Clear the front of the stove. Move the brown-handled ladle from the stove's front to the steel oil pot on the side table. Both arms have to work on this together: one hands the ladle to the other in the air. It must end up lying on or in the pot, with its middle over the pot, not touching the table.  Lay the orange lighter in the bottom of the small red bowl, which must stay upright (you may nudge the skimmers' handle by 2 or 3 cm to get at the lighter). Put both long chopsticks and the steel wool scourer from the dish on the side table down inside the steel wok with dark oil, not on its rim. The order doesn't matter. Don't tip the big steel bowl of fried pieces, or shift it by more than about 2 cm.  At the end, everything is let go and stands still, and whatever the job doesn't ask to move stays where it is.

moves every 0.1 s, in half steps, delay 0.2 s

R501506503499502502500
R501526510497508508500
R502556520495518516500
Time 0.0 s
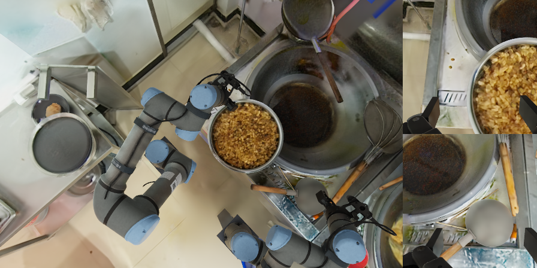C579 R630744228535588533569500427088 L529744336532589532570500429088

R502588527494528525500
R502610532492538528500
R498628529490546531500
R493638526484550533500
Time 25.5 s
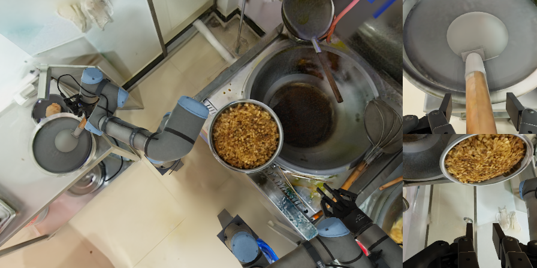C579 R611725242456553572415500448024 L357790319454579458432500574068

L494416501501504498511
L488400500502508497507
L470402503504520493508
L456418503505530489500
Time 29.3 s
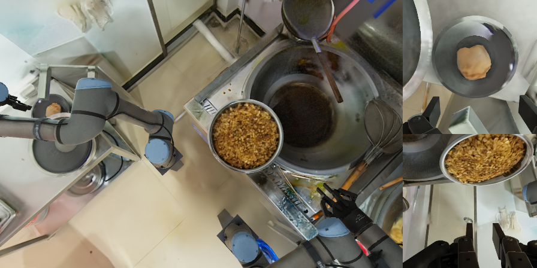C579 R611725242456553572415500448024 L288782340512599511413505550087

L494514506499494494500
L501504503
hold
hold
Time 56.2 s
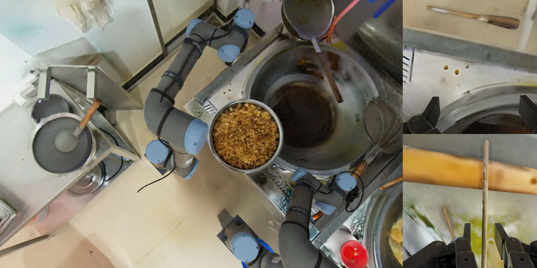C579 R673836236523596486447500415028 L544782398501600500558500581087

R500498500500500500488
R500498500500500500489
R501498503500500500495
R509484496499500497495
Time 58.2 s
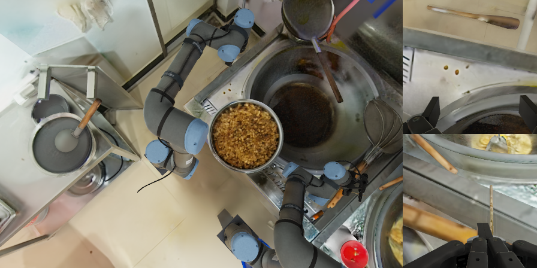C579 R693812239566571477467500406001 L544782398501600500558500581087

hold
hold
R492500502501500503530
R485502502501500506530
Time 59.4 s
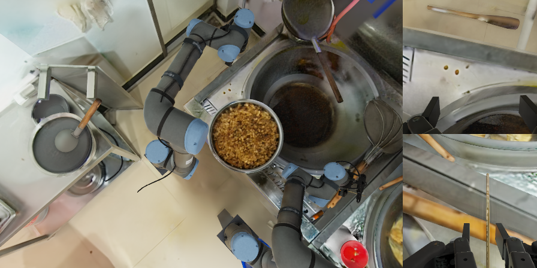C579 R688813240562576478467500406031 L544782398501600500558500581087

R488502500502500504500
R491502499
R493502500501500506500
R493500500
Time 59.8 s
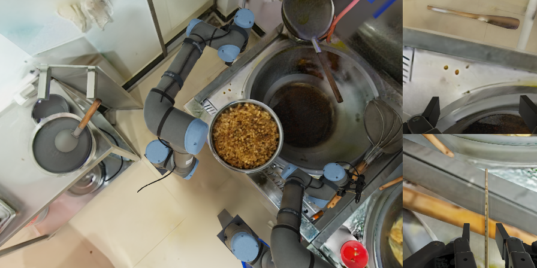C579 R687813240560577479467500406031 L544782398501600500558500581087

R493500500
R494498501
R494500499
R494500499501500503500
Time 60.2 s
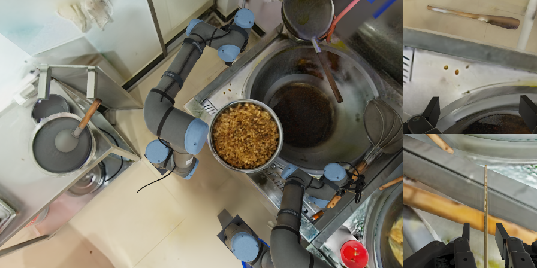C579 R685814240559578479467500406031 L544782398501600500558500581087

R494500499
R494500501
R494498501
R494500501501500503500
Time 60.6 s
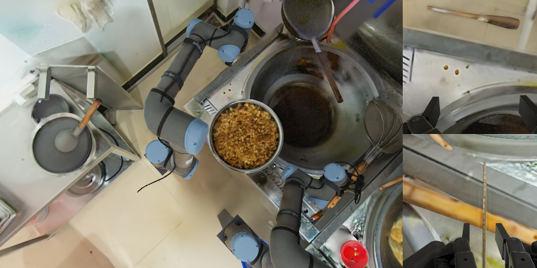C579 R684814240558579479467500406031 L544782398501600500558500581087

R494502499
R494502499
R496498500
hold
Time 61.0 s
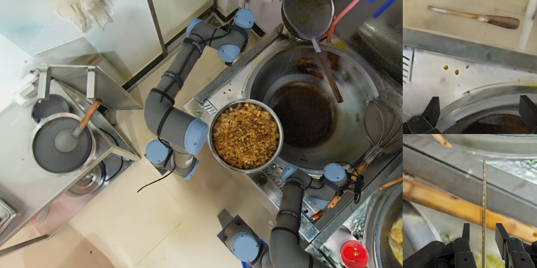C579 R684814240557580479467500406031 L544782398501600500558500581087

hold
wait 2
R498514499503500507500
R498546496506500520500
R494582494512500538500
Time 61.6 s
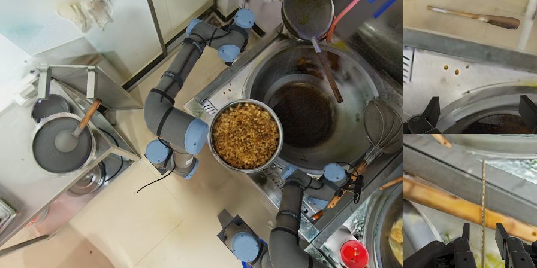C579 R683814240557580480467500406031 L544782398501600500558500581087

R491598495515500547500
R490592496517500546500
R492564497513500532500
R498530499507500516500
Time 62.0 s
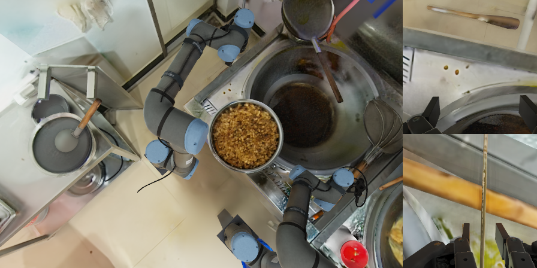C579 R682828239537592486467499406031 L544782398501600500558500581087

R500508500
hold
hold
hold
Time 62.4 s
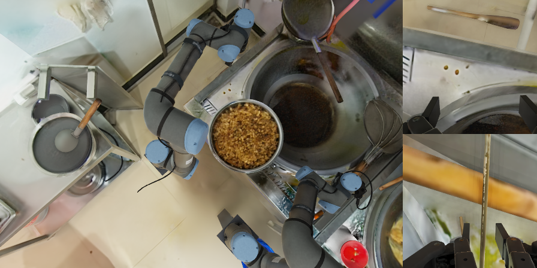C579 R681833239527596490467500406031 L544782398501600500558500581087

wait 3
R500498500500500500482
R500498500500500500482
R500500500500500500484
hold
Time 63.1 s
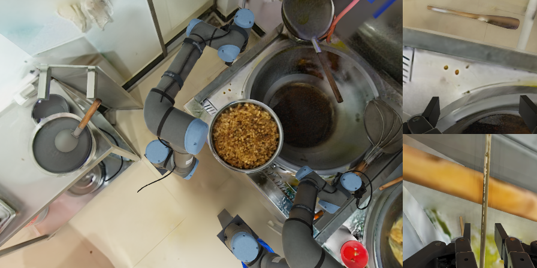C579 R681834239527596490467500406021 L544782398501600500558500581087

hold
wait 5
R500500500500500500488
R500498500500500500488
R500498500500500500489
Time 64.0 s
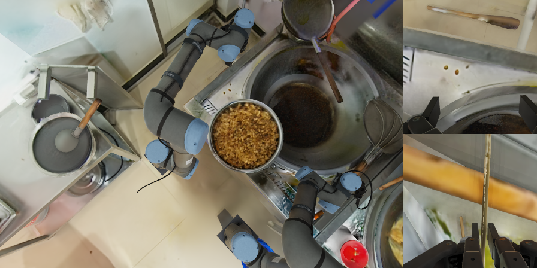C579 R681834239527596490467500406012 L544782398501600500558500581087

hold
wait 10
R500490500499500497496
R500480500499500494496
R503468499496500488496
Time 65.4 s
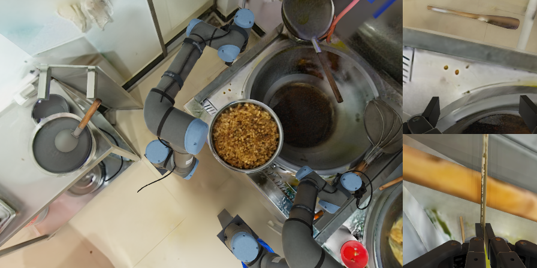C579 R681833239527596490467500406005 L544782398501600500558500581087

R503466499493498484496
R506464501493496481496
R508466503494496480496
R506480501497498486496
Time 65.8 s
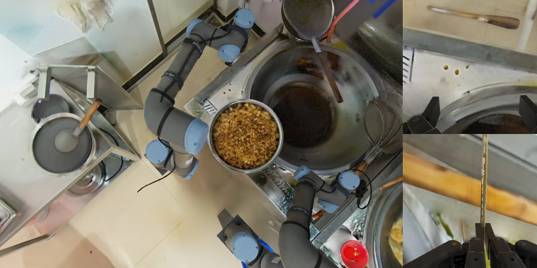C579 R682828239534593488467500405005 L544782398501600500558500581087

R503492499497500493496
hold
hold
hold
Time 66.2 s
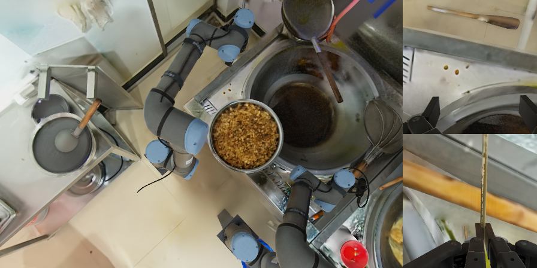C579 R683824239541590486469500405005 L544782398501600500558500581087

hold
R505494503498498492496
R511486505494498482496
R517478511491496473496
R520474513490498470496
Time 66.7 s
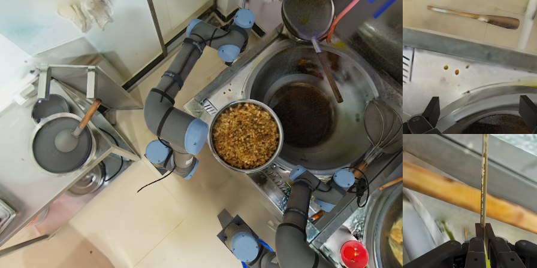C579 R684823239544589486469500405005 L544782398501600500558500581087

R521476520489496468496
R520480522491496466496
R513488517493496477496
R506496509496500488496
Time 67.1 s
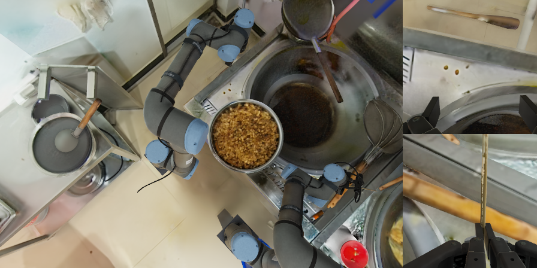C579 R687819242560577482471500404005 L544782398501600500558500581087

R501500503498500496496
R502500504499500494496
R502498504499498494496
R502500504499500494496
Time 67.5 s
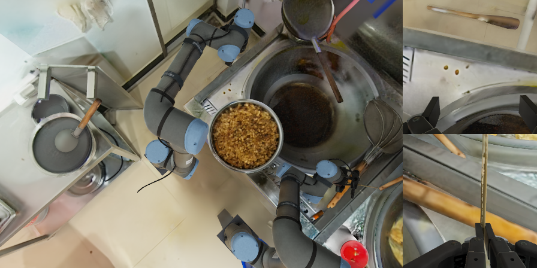C579 R689817244567571480472500404005 L544782398501600500558500581087

R502500504498500496496
R502500504498500496496
R502500504498498496496
R501498506499498494496
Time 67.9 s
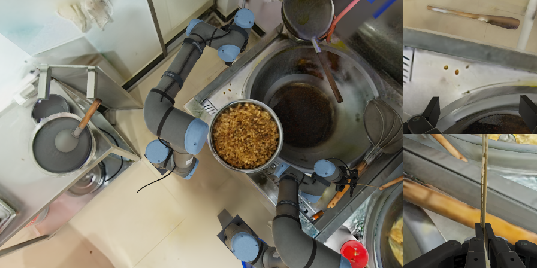C579 R689817245569569480472500404005 L544782398501600500558500581087

R502500504499500494496
hold
hold
hold
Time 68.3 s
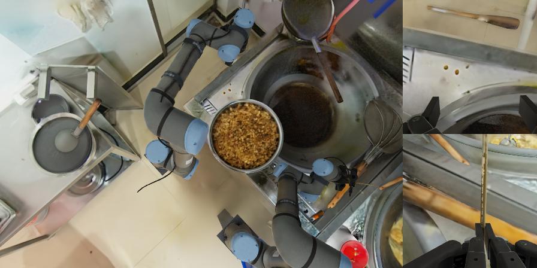C579 R690817246572567480473500404005 L544782398501600500558500581087

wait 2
R500502500498500499496
R502504501
R502506501
R502506501
R500506500
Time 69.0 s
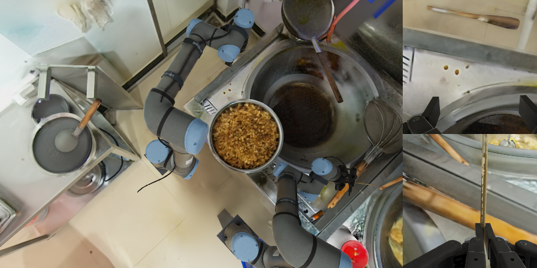C579 R690817246572566479472500404005 L544782398501600500558500581087

R501506498499500497496
R501504498
R499506497
R498506499
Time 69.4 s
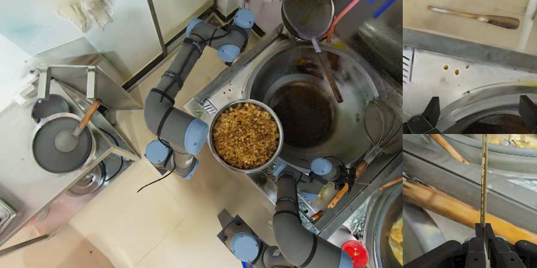C579 R690818246573565479472500404005 L544782398501600500558500581087

R498506499
R500506500
R499506497
R499506497
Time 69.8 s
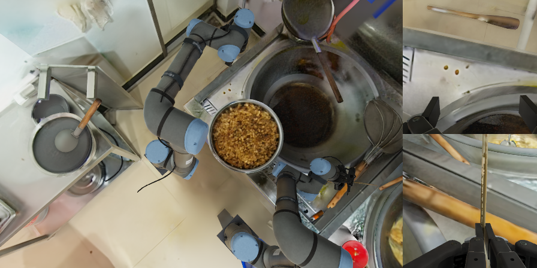C579 R690819246573565479472500404005 L544782398501600500558500581087

R499506497
R499506497
R499506497
R499504494
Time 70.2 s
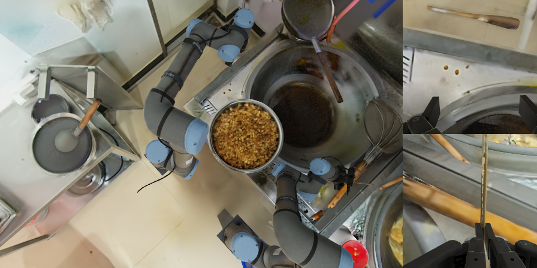C579 R690820246573565479472500404005 L544782398501600500558500581087

R499504494
R498502492
R498500492
R499500490
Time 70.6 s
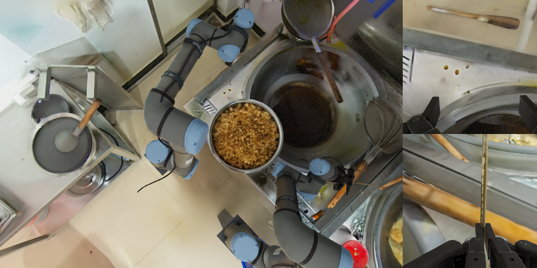C579 R690820246573565479472500404005 L544782398501600500558500581087

R500500493
R500500493
R499500494
R498500492
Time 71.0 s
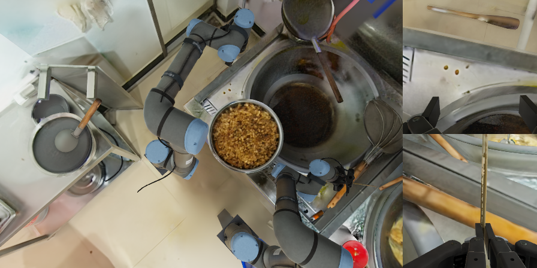C579 R690820245573565479472500404005 L544782398501600500558500581087

R498498492
R498498492
R498498492
R498500492
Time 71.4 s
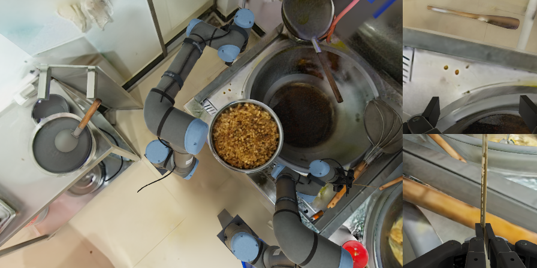C579 R689820244573565479472500404005 L544782398501600500558500581087

R498500492
R500500493
R500500493
R500498493
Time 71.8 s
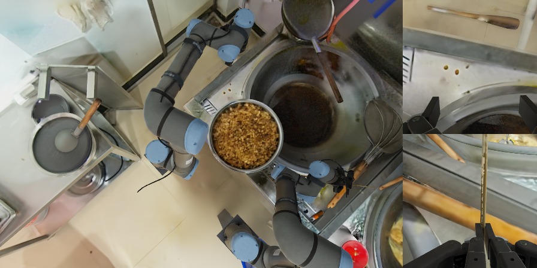C579 R689820243573565479472500404005 L544782398501600500558500581087

R499498494
R499498494
R498500492
R498500492
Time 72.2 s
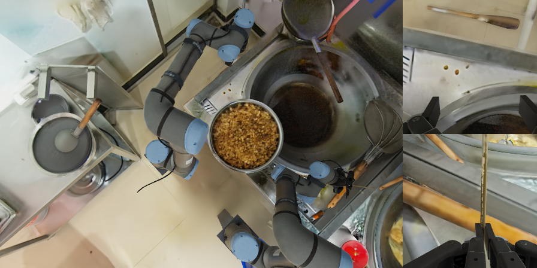C579 R689820242573565479472500404005 L544782398501600500558500581087

R498500492
R500500493
R498500492
R498498492
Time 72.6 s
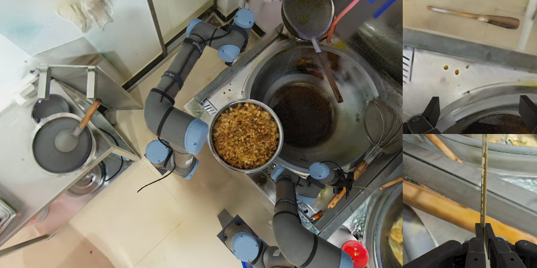C579 R689820241573565479472500404005 L544782398501600500558500581087

R499498494
R499498494
R499500494
R498500492
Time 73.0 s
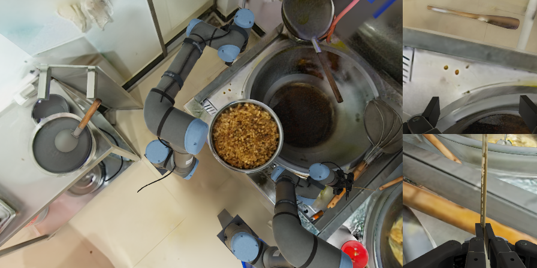C579 R689820241573565479472500404005 L544782398501600500558500581087

R498500492
R498500492
R500500493
R500498493
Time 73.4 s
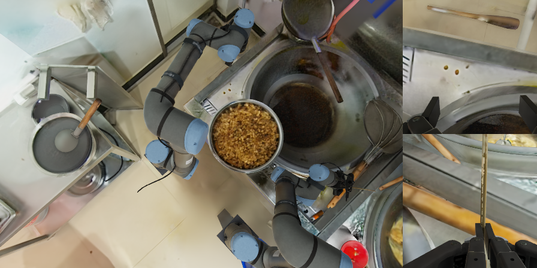C579 R688820240573565479472500404005 L544782398501600500558500581087

R498498492
R497498493
R499500494
R499500494
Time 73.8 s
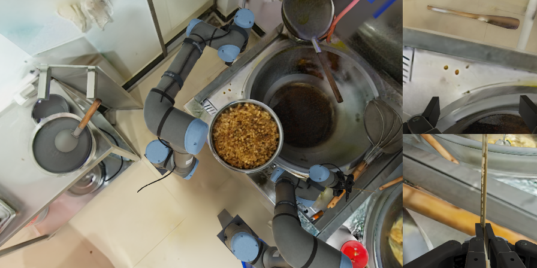C579 R688820239573565479472500404005 L544782398501600500558500581087

R500500493
R498500492
R498500492
R498500492
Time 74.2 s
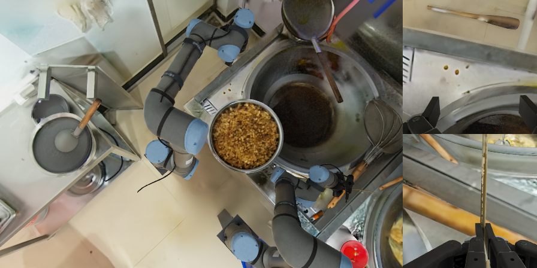C579 R688820238573565479472500404005 L544782398501600500558500581087

R498500492
R498498492
R499498494
R499498494
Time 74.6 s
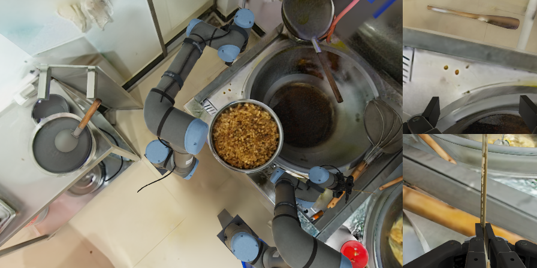C579 R688820237573565479472500404005 L544782398501600500558500581087

R500500493
R498500492
R500500493
R498500492
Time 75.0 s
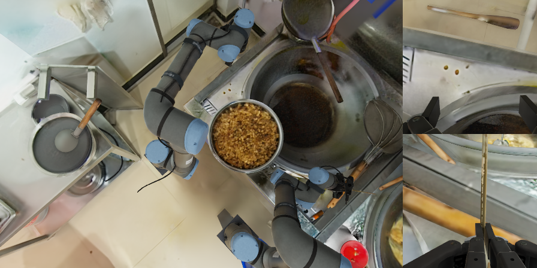C579 R688820236573565479472500404005 L544782398501600500558500581087

R500500493
R498500492
R500498493
R499498494
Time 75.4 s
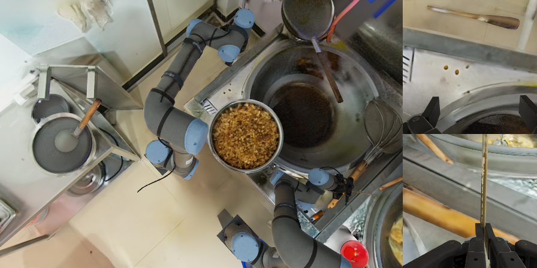C579 R688820235573565479472500404005 L544782398501600500558500581087

R499498494
R497500493
R498500492
R498500492
